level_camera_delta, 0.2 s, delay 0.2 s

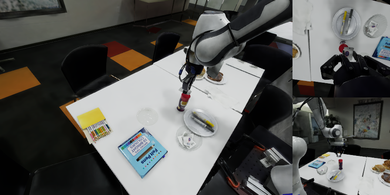R 244 438 507, 3 100 -2, -58 0 -81, 39. Camera 607, 5 71 70, 100 -8 0

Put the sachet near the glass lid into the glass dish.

R501516362502501503499
